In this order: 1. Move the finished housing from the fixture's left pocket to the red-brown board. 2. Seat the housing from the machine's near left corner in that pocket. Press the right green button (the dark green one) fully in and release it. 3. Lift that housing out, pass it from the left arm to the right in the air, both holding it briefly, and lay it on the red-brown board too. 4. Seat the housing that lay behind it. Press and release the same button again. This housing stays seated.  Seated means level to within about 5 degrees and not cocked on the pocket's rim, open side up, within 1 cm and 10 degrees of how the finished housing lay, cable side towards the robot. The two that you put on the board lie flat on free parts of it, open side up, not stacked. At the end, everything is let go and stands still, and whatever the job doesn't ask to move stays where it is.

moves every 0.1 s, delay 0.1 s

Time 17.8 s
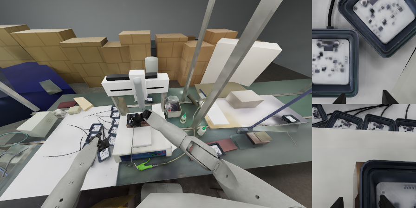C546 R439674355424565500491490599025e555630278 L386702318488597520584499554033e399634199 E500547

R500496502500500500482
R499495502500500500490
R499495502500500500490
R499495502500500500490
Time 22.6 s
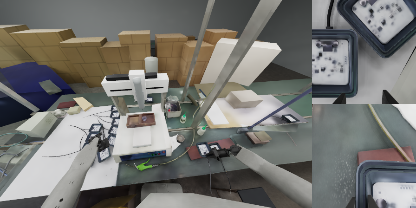C546 R602711299424565498491492599011e653609215 L386702318488597520584499554033e399634199 E500547

R502501504
R499498503
R498497502
R498497502
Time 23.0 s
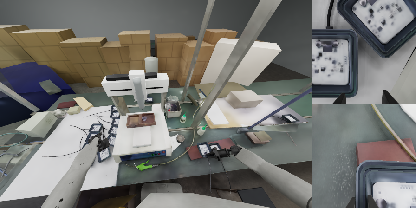C546 R603713300424565499491491599011e652611215 L386702318488597520584499554033e399634199 E500547

R498497502
R499497501
R499498501
R499498500
R499498500
R500498500
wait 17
R498502500499500499490 L500502500499500499500
R496505501 L499506500498500499500
R491512502497499498490 L495516500495500497500e481486514
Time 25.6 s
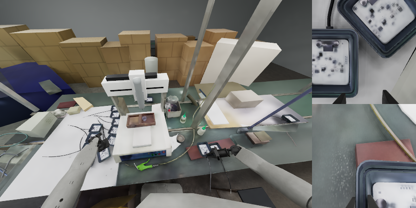C546 R603713300424565499491491599011e651611216 L386703317488597519584500555033e398633200 E500547

R487518503495499497490 L495523500492501494500e475483522
R488516504497499498490 L486526502490500494500e477484531
R492513504499500499490 L477526505489499495500
R498510502 L485523507492500496500
